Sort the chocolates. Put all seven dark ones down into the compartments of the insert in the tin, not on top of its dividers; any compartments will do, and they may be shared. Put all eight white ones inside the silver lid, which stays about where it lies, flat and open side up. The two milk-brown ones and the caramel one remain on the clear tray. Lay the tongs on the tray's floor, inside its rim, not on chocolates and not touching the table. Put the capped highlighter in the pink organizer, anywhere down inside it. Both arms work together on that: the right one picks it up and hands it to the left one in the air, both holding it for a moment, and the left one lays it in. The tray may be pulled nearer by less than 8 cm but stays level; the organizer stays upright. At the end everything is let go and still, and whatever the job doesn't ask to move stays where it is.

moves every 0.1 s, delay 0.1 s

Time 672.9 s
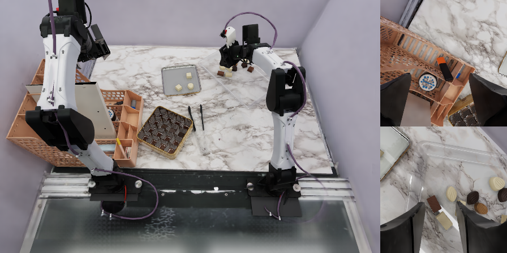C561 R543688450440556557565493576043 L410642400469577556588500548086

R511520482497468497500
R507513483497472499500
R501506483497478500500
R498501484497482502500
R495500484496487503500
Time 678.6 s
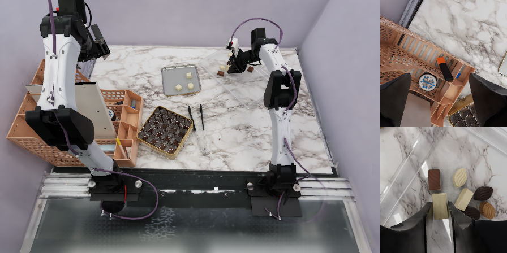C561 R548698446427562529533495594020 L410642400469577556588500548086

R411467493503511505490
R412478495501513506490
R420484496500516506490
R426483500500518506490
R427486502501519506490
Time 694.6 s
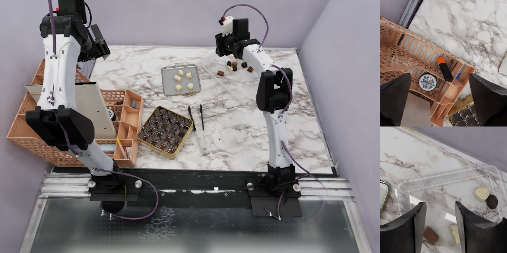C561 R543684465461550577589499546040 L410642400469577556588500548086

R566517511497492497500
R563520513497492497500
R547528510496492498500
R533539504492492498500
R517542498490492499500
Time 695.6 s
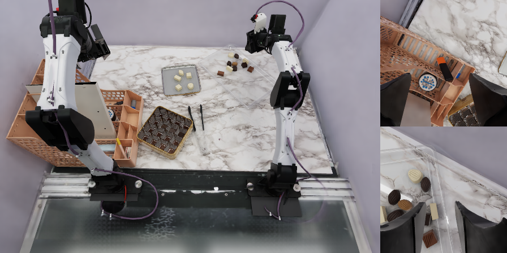C561 R577685472461551577587493548040 L410642400469577556588500548086

R493524494494495502500
R493523494494496502500
R494522495494496502500
R495519496495497501500
R498511498497499500500
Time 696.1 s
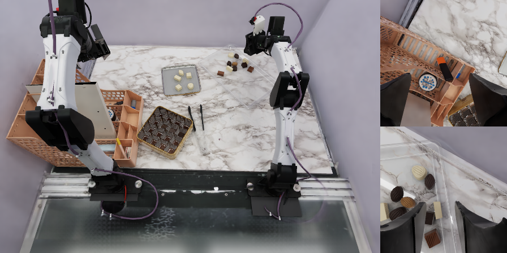C561 R576690471458553574586497552040 L410642400469577556588500548086

hold
R500492501
R501490502
R501491502
R501491502
R501491502
R501491502
R501491502
R501491502
R501492502
R502497502503498501494
R501503503504495502494
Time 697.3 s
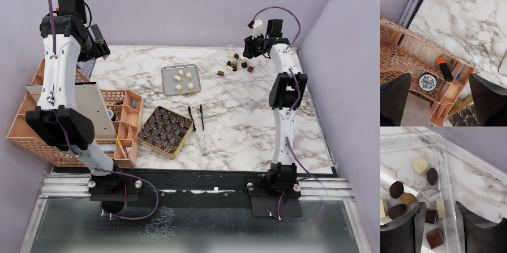C561 R575693470457555571585498552039 L410642400469577556588500548086

R501509502504493504488
R499516500503491505492
R500519499502491505489
R499518499502491504494
R496516499501493503500
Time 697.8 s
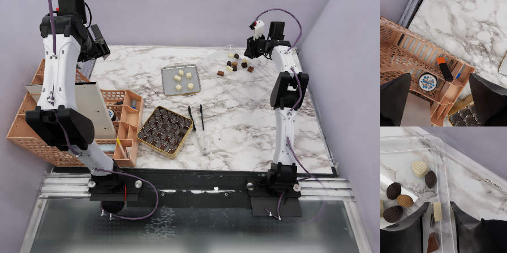C561 R576694471452550572582498557024 L410642400469577556588500548086

R495519497499494502500
R494522496497496502500
R495523495496496502500
R496524495496497502500
R496524495496497502500
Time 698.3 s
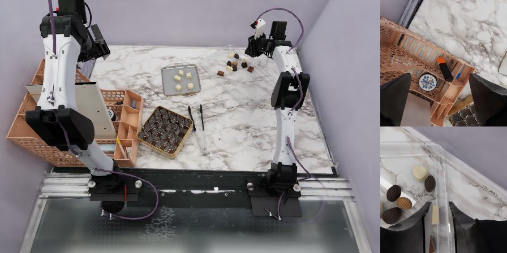C561 R576692472448546572580496560022 L410642400469577556588500548086

R498528495495498501500
R499528496495499501500
R500527497495500500500
R500529497495500500500
R500529497495500500500
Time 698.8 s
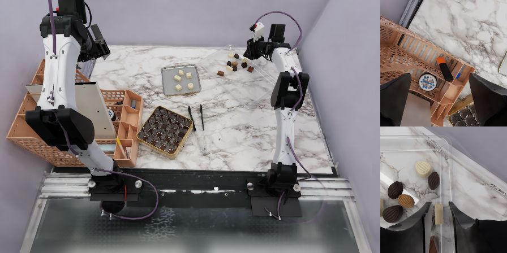C561 R575696471447548570579499561022 L410642400469577556588500548086

R501529497495500500500
R500524498495500500500
R500520498496500500500
R500515498497500500500
R501509499
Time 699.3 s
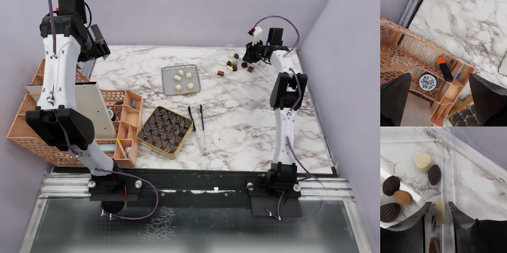C561 R575702471446550568579501561022 L410642400469577556588500548086

R500506499
R500506499
R500506499
R501506499
R501506499
R500503500
hold
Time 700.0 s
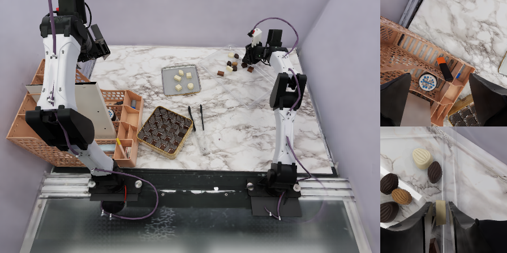C561 R575705470446551567579502562022 L410642400469577556588500548086

R500496500
R501497500
R501498500
R501498500
R501498500
R501497500
R501497501
R500497501
R501497501500500500478
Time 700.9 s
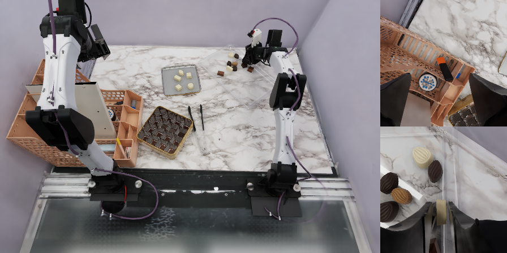C561 R575705470446551567579502562022 L410642400469577556588500548086

R501498501501500500478
R501499500500500500487
R500503500500500500489
R500503500500500500489
R499503499500500500489
R499486500503500500490
R498470501505500500490
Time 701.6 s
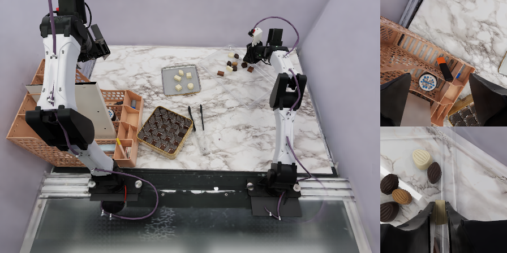C561 R575704470446551567579502562012 L410642400469577556588500548086

R492451501509500500490
R485433501512500499490
R467433497512500500490
R451437496512500500490
R429454490509500501490
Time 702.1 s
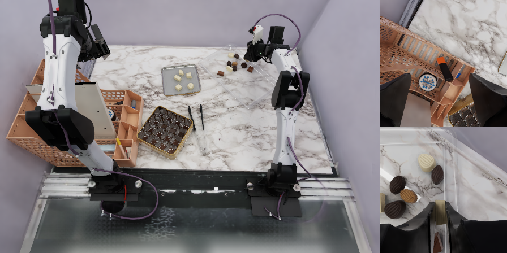C561 R573696469447549569579499562012 L410642400469577556588500548086

R415470486506501503490
R413481484503502504490
R418481485503504504490
R424476488504506504490
R428472488505507504490
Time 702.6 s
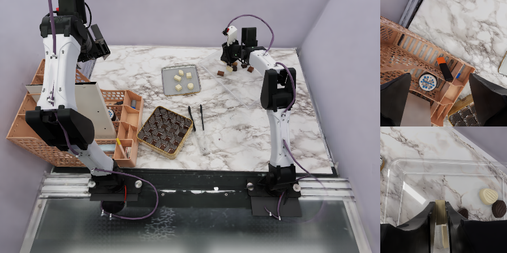C561 R540695462443549566575499566012 L410642400469577556588500548086

R427469488506507505490
R425470487506507506490
R424473486505507506490
R423477487504507506490
R424479489504507506490
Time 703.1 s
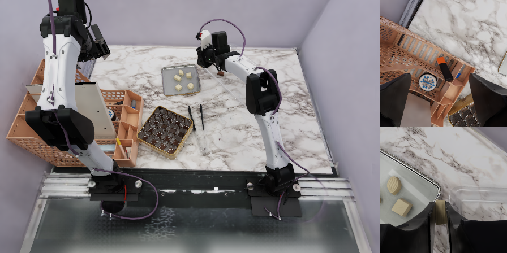C561 R510694454442548566575500566012 L410642400469577556588500548086

R426487491503507506490
R438502490499507504490
R448511489497507502490
R465521491495507500490
R477525494494507499490
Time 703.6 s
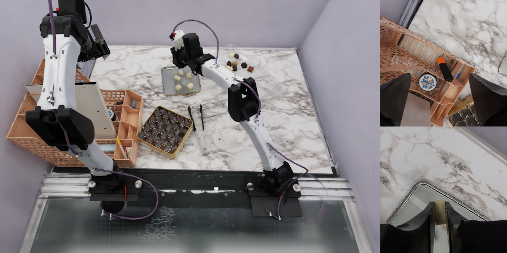C561 R481690450439541568575500566012 L410642400469577556588500548086

R490527496494507498490
R498527499495506498490
R503524497495505498490
R502518497496504499490
R501514497497504499490
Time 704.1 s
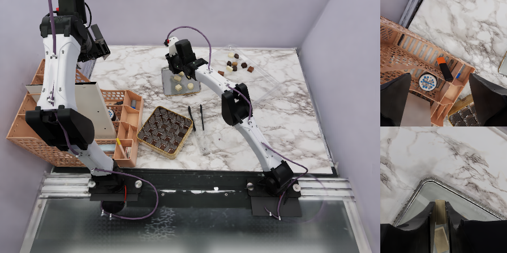C561 R478699449442546568577502564012 L410642400469577556588500548086

R500510498498504500490
R500507499499504500490
R500508499499504500490
R499505499499504500490
R499503500499504501490
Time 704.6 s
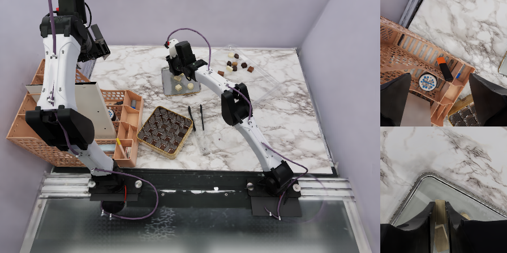C561 R479701448443548567577502564012 L410642400469577556588500548086

R498501500500503501490
R497501499
R497501499
R497501499
hold
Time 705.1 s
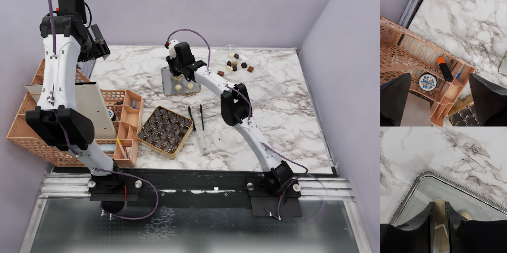C561 R478702448446548569579502561012 L410642400469577556588500548086

hold
hold
hold
hold
hold
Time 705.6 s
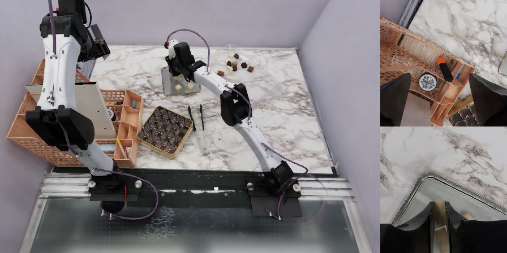C561 R478702448445547569579502561012 L410642400469577556588500548086

R501501500500500500514
R501501500500500500514
R501500500500500500513
R501497501
R501496501
R500497501
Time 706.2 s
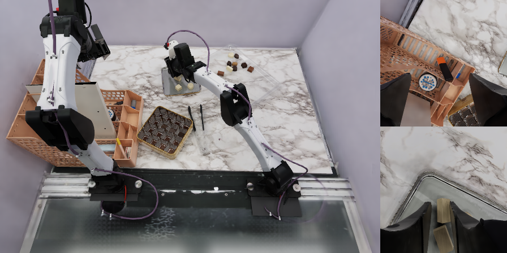C561 R478703448445548569579502561025 L410642400469577556588500548086

R500496501
R500480501502500502500
R499463502504500503500
R505446504506500505500
R511429506508501506500
R530429510506503505505
R547434513504505503505
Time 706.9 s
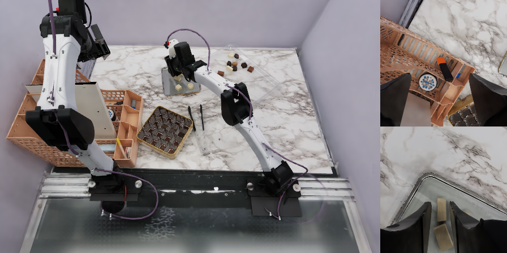C561 R479699448445547569579502561026 L410642400469577556588500548086

R569450517501507501508
R582466520498508499505
R585479518496508497507
R582483515496507496500
R579488510495505495505
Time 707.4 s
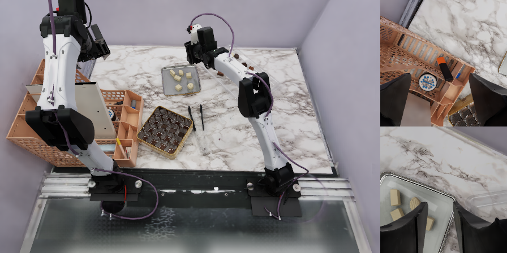C561 R507687456455548575587504549036 L410642400469577556588500548086

R578491506493504494500
R577494506493504494500
R576497504493504494500
R578500505493504495500
R578501506493504495500
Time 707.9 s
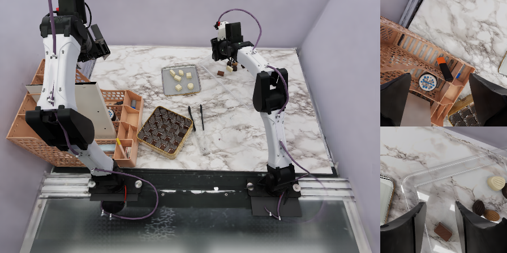C561 R539690461467557575592502538040 L410642400469577556588500548086

R573503506493503495500
R568504507494503495500
R552510506494501496500
R539520501492500496500
R524523496491498497500
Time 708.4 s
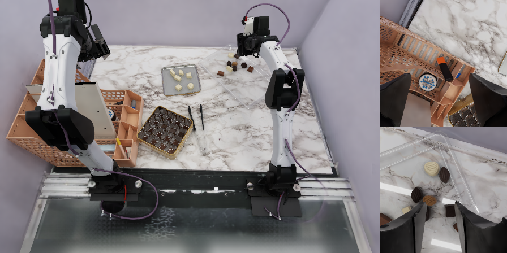C561 R570689465478561576596500528040 L410642400469577556588500548086

R513518495493497498500
R503509494495496499500
R500503496497496499500
R498500497498497499500
R497501498498497500500
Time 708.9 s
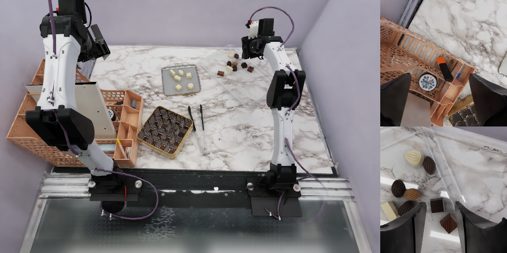C561 R575694465480566573596499527040 L410642400469577556588500548086

R498504497498497500500
R498504497498497500500
R498504497498497500500
R498504497
R499503498
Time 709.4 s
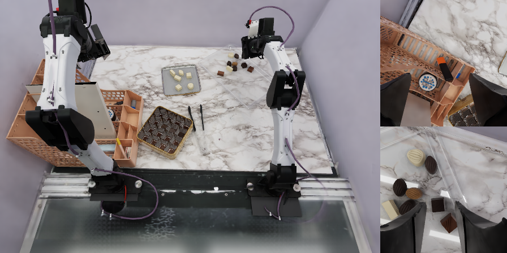C561 R574694464478566572596500529040 L410642400469577556588500548086

hold
hold
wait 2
R500512500498501500500
R501525500495501500500
R501534499494501500500
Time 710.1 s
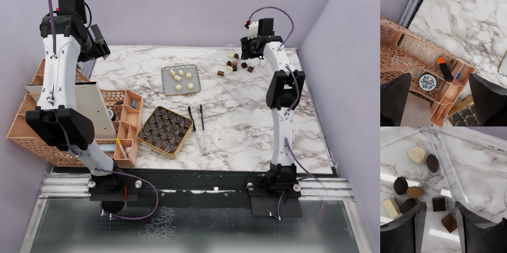C561 R574695464477567571595500530040 L410642400469577556588500548086

R501539497493501500500
R501532495493501500500
R501521496495501500500
R501513497497501500500
R500507499
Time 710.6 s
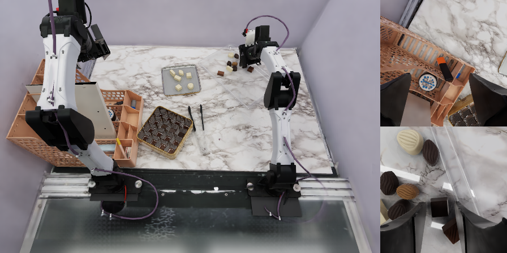C561 R574707463478572566595502530040 L410642400469577556588500548086

hold
hold
hold
R501500501500501500460
R501500501500501500460
R501500501500501500474
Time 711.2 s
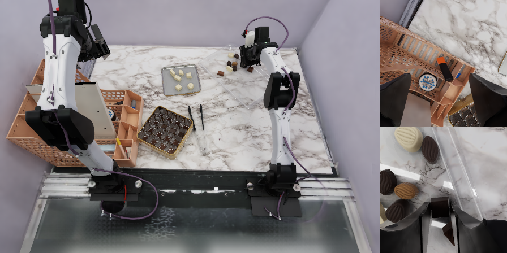C561 R574708463478573565595502530026 L410642400469577556588500548086

R501500501500501500476
R501500501500500500476
R501500501500500500476
R500483501503500500490
R499467501506500500490
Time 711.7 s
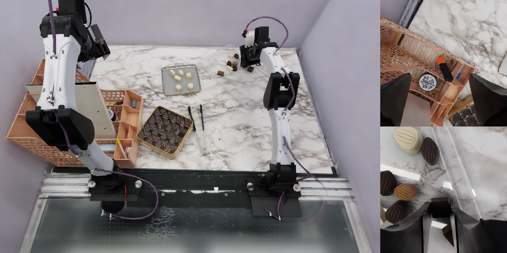C561 R574708463478572565595502530025 L410642400469577556588500548086

R497451500508499500490
R495434499511499500490
R489431492511497499490
R485436483509496499490
R477450475507494498490
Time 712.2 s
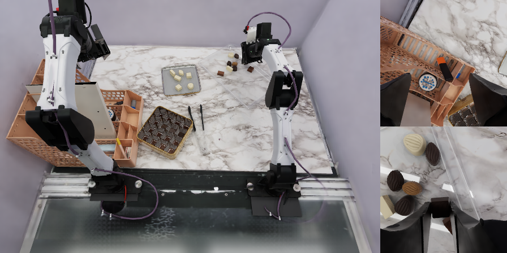C561 R574699461477571567595501530025 L410642400469577556588500548086

R471463471505493498490
R465473465504491497490
R464475461503490497490
R462473456503490496490
R461468454504489496490
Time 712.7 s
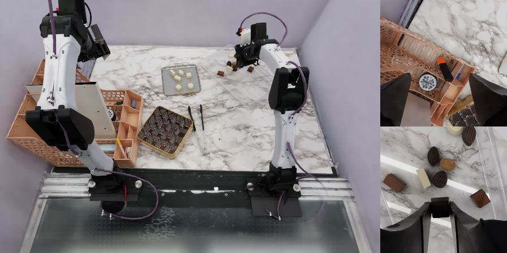C561 R563694447472574562592502539025 L410642400469577556588500548086

R458467449504489496490
R455469444503488496490
R454473440502487495490
R454477436501487495490
R455483433499487495490
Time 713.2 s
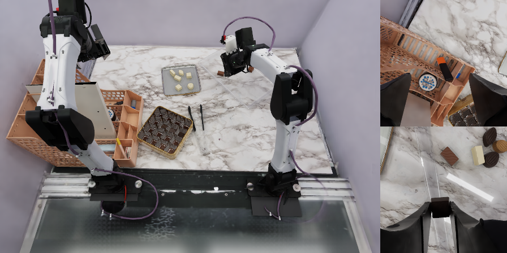C561 R545688427467576555585500552025 L410642400469577556588500548086

R457487430498488495490
R458491428496489494490
R459493427495489494490
R460496426494490495490
R462498425494491495490
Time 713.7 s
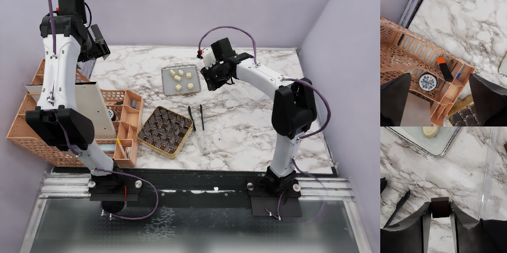C561 R523684403461580545573497568025 L410642400469577556588500548086

R464501425494492495490
R464501426494492494490
R464502426494492494490
R465503427494492494490
R466503428494493494490
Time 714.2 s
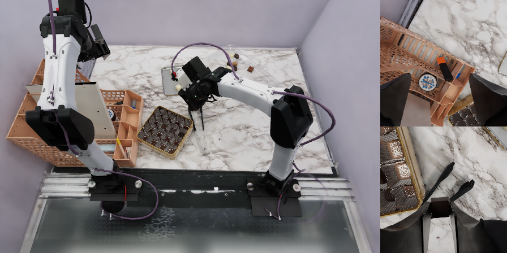C561 R503685377459585532560499580025 L410642400469577556588500548086

R465502431494493495490
R467505438494494495490
R468510445495495495490
R482521464496498495490
R494527480498500496490
